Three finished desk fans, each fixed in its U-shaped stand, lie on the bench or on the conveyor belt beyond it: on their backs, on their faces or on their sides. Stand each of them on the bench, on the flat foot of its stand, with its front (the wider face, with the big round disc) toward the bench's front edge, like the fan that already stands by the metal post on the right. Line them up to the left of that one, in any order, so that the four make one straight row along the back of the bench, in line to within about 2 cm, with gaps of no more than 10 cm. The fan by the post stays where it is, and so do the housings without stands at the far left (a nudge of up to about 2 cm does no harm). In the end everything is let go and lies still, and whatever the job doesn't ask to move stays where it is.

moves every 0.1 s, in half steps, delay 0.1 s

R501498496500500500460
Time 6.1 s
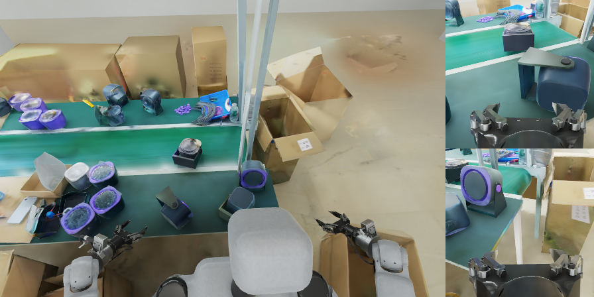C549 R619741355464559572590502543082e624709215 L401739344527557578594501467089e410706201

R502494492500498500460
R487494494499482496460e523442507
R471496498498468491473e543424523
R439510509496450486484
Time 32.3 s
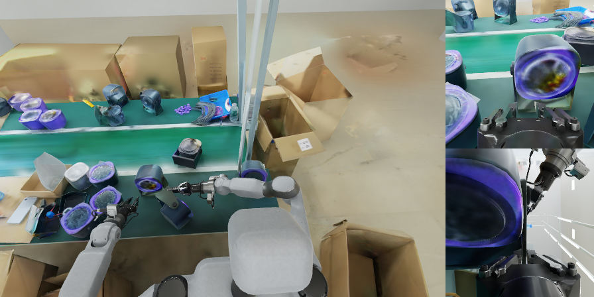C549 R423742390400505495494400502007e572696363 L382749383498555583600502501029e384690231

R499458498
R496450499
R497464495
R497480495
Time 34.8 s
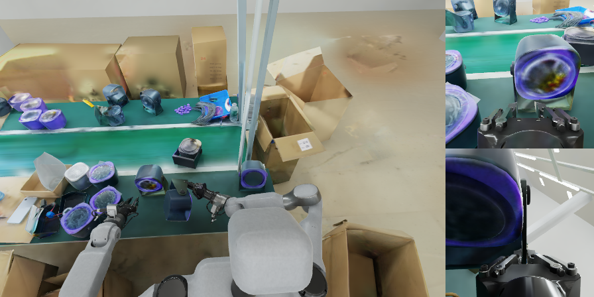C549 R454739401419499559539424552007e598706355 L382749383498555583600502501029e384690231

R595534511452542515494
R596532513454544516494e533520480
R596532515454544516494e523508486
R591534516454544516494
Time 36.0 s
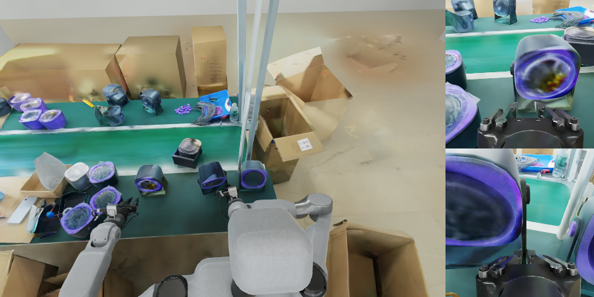C549 R509765413491561579599494516007e605712350 L382749383498555583600502501029e384690231

R533544516480530511494
R518550509490518507494e489488509
R507550506498506501494e488474513
R499532504
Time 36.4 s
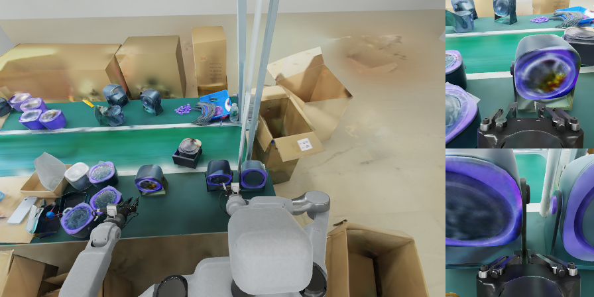C549 R512774414497566575600499505007e603710352 L382749383498555583600502501029e384690231

R499520504
R494508505e490466512
R496506501e489454516
R499498504502498499524
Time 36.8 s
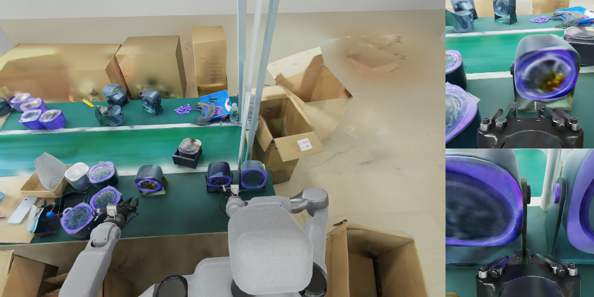C549 R512777414497566575600499505007e601705353 L382749383498555583600502501029e384690231

R499498502502498501524
R497500497500498500519e494472507
R499504498500498500505e494474507
hold
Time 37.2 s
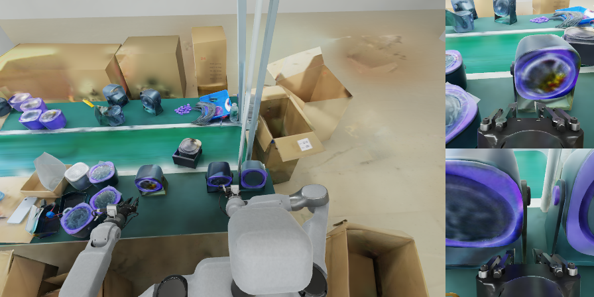C549 R512775414496566575600500505029e600701355 L382749383498555583600502501029e384690231

R501506498
R501504498
R501504498
R501504498
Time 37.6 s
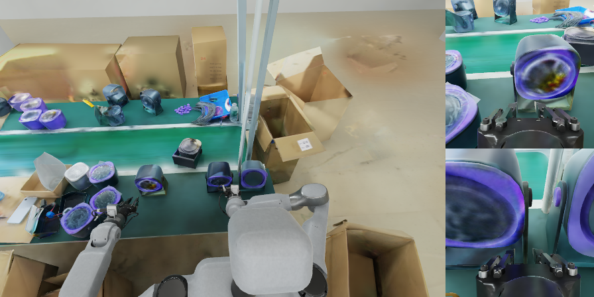C549 R512776414496566575600500506029e600700355 L382749383498555583600502501029e384690231

hold
hold
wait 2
R501494496 L506494493
R501490490 L511486484
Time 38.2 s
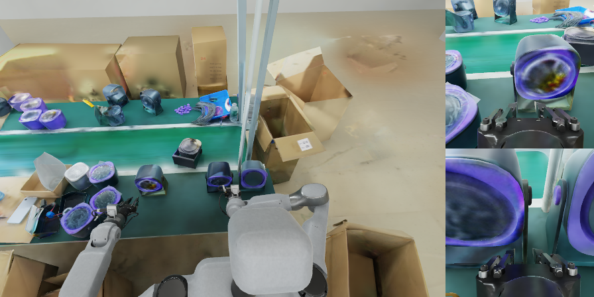C549 R512776413496566575600499506029e600697355 L383748382498555583600502501029e384690230

R503478476e491454508 L538476490501498502500
R502468465e489436509 L566468500503496505500
R499446446 L605466524500500506500
R503436426 L621470541498500508500e466492574
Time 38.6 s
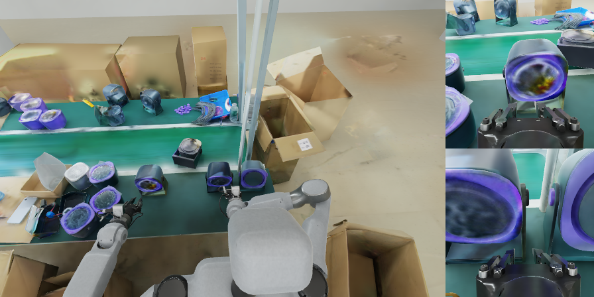C549 R513770407497566575600499505029e602689354 L393744382493556583600505505029e383690234

R519438433501478498500e552428471 L628474560494502507500e455488618
R539444451500458494500e604414436 L624484567489504503500
R554456466502466494500 L614486583487508501500
R539464472503474503500 L604486595486510498500
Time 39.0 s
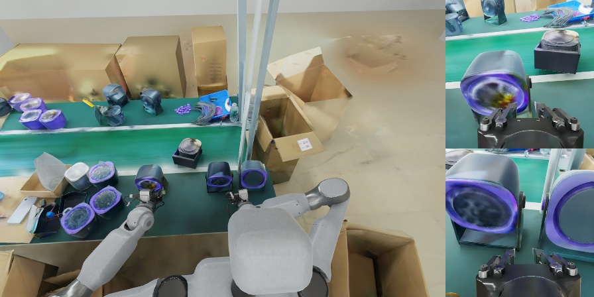C549 R519758396483566573597497525029e614679347 L418741396493562578600508503029e377688259

R524480482499484504500 L583490601486510498500
R515492492497494503500 L568490603485512496500
R502496499 L560494609483514495500
L557494619483516495500
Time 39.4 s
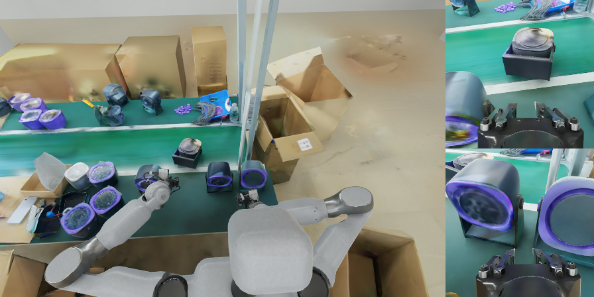C549 R523756394476566571595500532029e625676338 L435741415503572570600504492029e379682291

L555498620480516496500
L547500618478516496500e589356630
L529502610478514504500e616338617
L505504604480510511500
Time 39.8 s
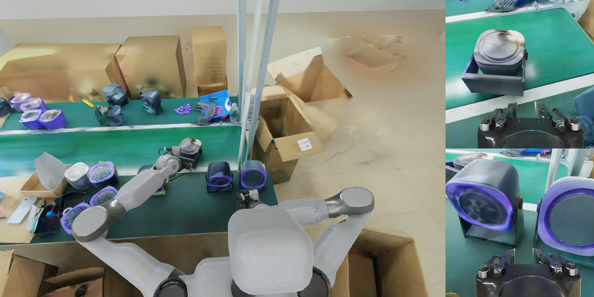C549 R523756394476566571595500532029e625676337 L452744439517583553597496475029e398664319

L502510586487506511500
L492514571491502510500
L494518542494500505500e581468544
L488512526e552480523
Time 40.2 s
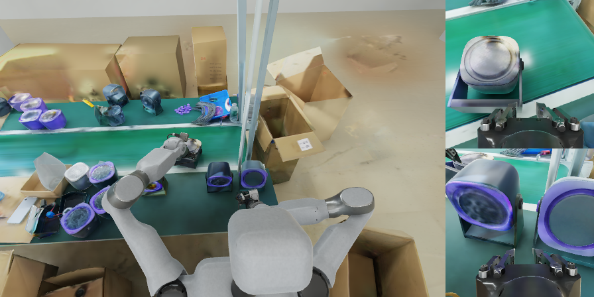C549 R523756394476566571595500532029e625676337 L454747450516587547596498472029e416651332

L487506511
L491500504
L495496503
L497494503
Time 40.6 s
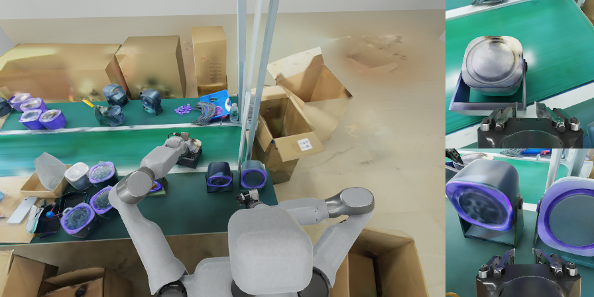C549 R523756394476566571595500532029e625676337 L453748451514587547596499473029e420649334

L497494503
L497496503
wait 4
L501506504
L502512509
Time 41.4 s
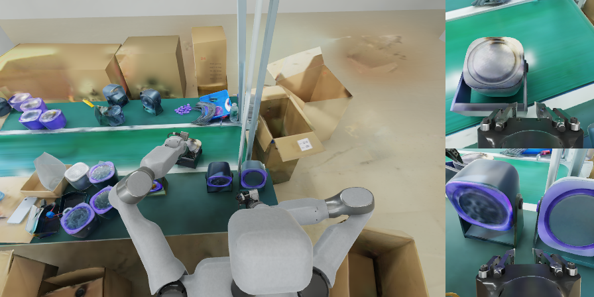C549 R523756394476566571595500532029e625676337 L453747452514587548596499473029e422649335

L504530516e535502523
L505544520498502501500e546508530
L498554522
L499556527
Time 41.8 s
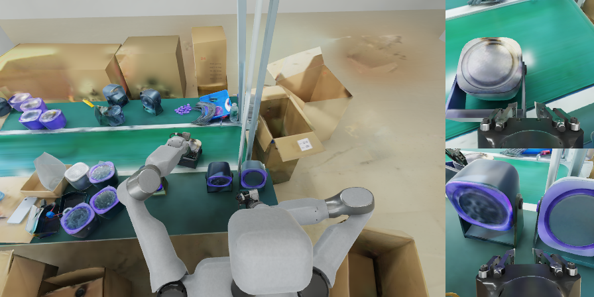C549 R523756394476566571595500532029e625676337 L454754456515587547596499472029e427651339

L503554526
L506550523e532530528
L503536518500500500493e529518521
L499528510499500502493
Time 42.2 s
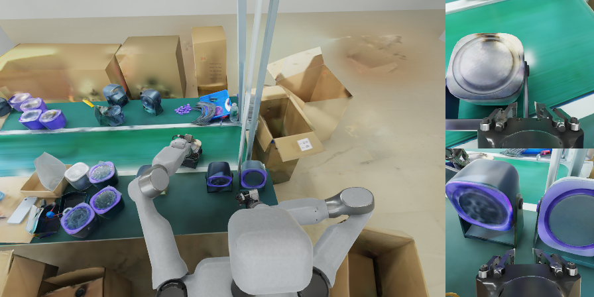C549 R523756394476566571595500532029e625676337 L456763461515587547596499472028e432657344

L496514505499500502472
L500508500500500500476
L498502499500500500487
L496500499500500500494
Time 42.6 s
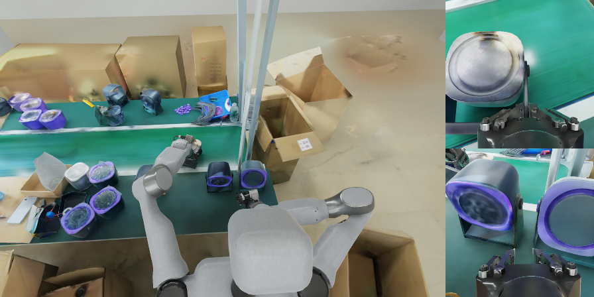C549 R523756394476566571595500532029e625676337 L456764462514587547596500471007e434658345

L496486499500500500494e511486497
L496472499500498500494e512478495
L498464501
L498458506
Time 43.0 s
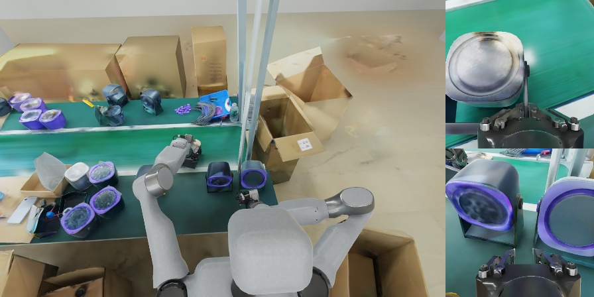C549 R523756394476566571595500532029e625676337 L455761461514588546596499472007e435656345

L500472506
L501484504
L501494504
L499492504
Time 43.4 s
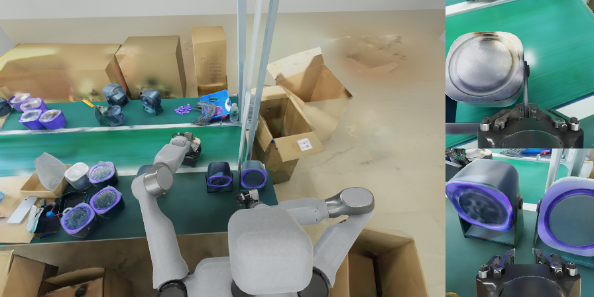C549 R523756394476566571595500532029e625676337 L455758461514587546596499472007e435654344

L498492506
L498492506
L499494504
L499494504
L499496502
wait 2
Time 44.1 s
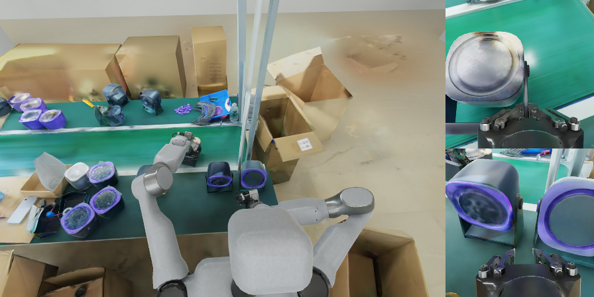C549 R523756394476566571595500532029e625676337 L455757461514587547596500472007e434653343

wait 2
L501490498
L501482498500502500494
L493464475506516500494
L483452449513528499494
L463456412513542498494
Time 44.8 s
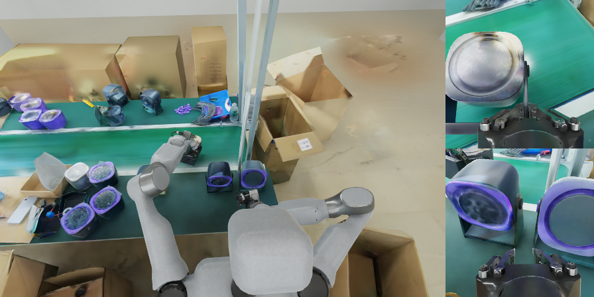C549 R523756394476566571595500532029e625676337 L454750457519584550592502462007e429648338

L459468388513552498494e417446412
L452482372511554499494e416462409
L452486370509554498494
L457490369507554496494
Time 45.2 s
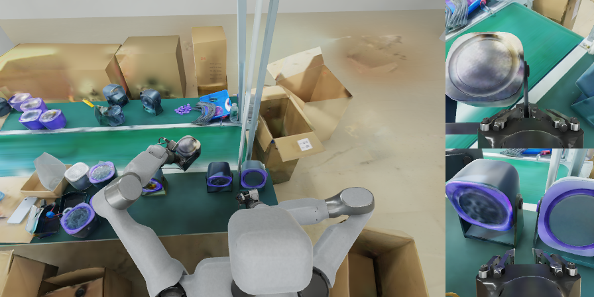C549 R523756394476566571595500532029e625676337 L444744430543579544565507424007e411640319

L457492369507556498494
L461498368505556497494
L465502369505556497494e433528429
L471510369502554501494e438530432
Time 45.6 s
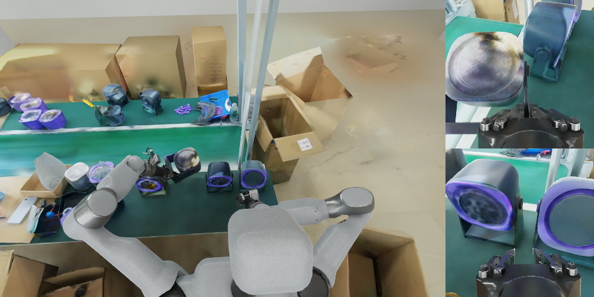C549 R523756394476566571595500532029e625676337 L436744405557578528532511406007e401641306

L479512371501552502494
L487518380497546510494
L485532385489540516494
L493542408485528516494
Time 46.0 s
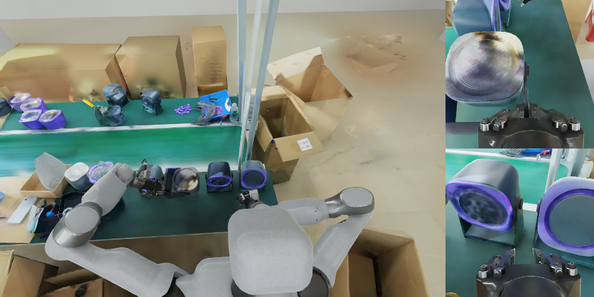C549 R523756394476566571595500532029e625676337 L431748380557582506497509400007e394644298

L493554429482518518494e506498508
L499556460488508511494e498510514
L507554481495502503494
L507540492
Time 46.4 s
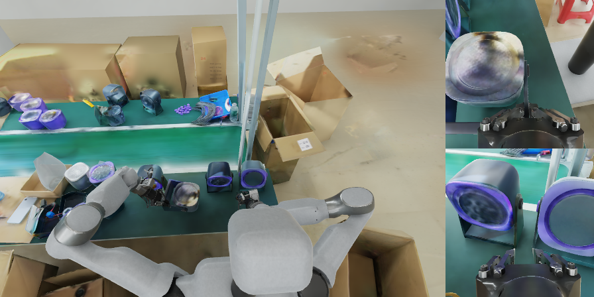C549 R523756394476566571595500532029e625676337 L429758372549587496489502401007e394643299

L505528491
L504514495
L505508497
L502502499498500499524
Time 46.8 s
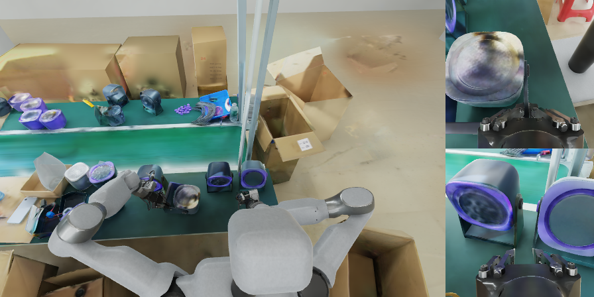C549 R523756394476566571595500532029e625676337 L430761371549587496488502401007e394645300

L502500499498500499524
L501502496498500499519
L500504494498500501505
L500504494
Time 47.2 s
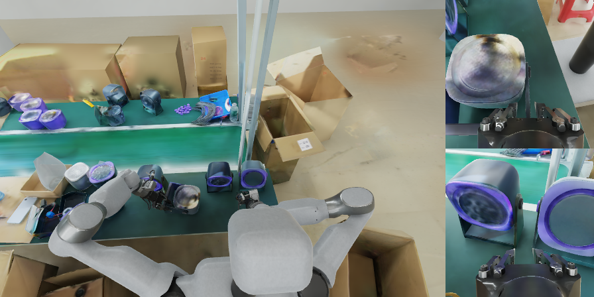C549 R523756394476566571595500532029e625676337 L430761372550587496488502401029e394645300

L500506494
L500506492
L500506492
L500504494
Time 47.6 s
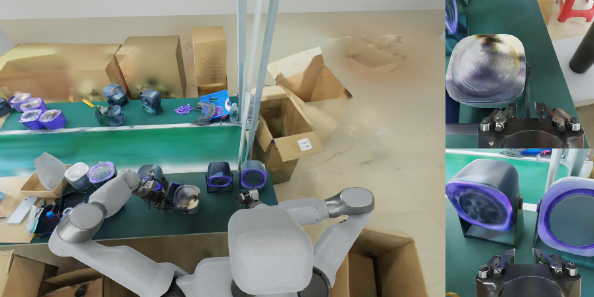C549 R523756394476566571595500532029e625676337 L430761371549587496488502401029e394645300

L501504496
hold
hold
hold
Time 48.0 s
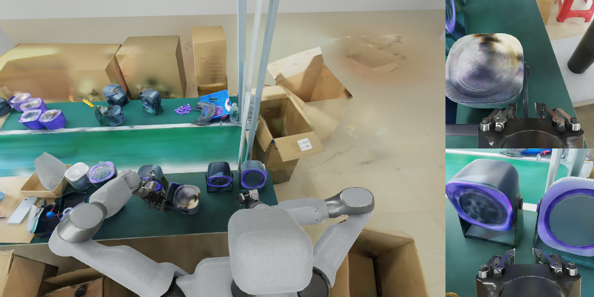C549 R523756394476566571595500532029e625676337 L430761371549587495488501401029e395644301

hold
L498502501500500506500
L496504501501500513500
L496504501503500526500
L493508502505500539500
L494508500508504552500
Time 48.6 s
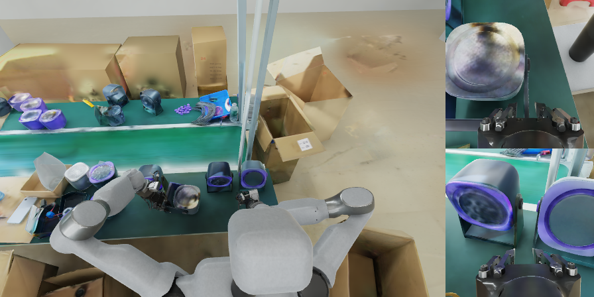C549 R523756394476566571595500532029e625676337 L427764372526596498490501401029e404636303

L488510497507504562500
L492506493505504562500
L493506494504504557500e583462545
L495506496505502547500e567482542
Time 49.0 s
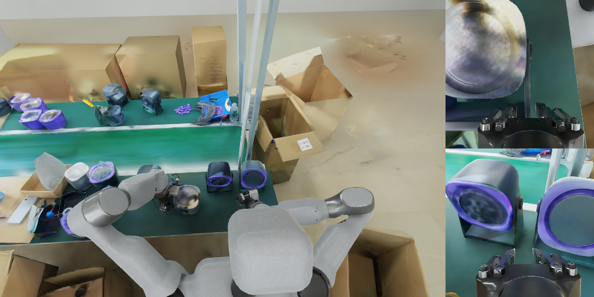C549 R523756394476566571595500532029e625676337 L423765372486599503489501401029e417627309

L499508496504502537500
L499504498501502525492
L501504498500502515492
L502502501500500506473
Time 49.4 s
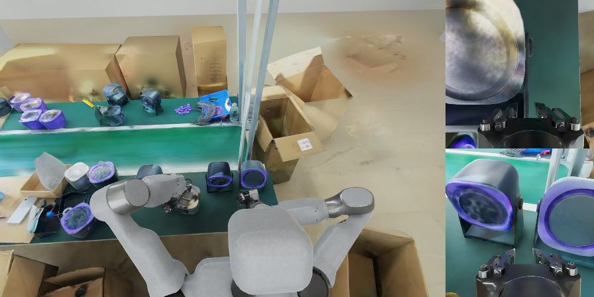C549 R523756394476566571595500532029e625676337 L422766372467594505488501401023e428624316

L502500499499500502477e519494506
L502496499500500500488e518492501
L502494501500502500494
L502482501500500500494
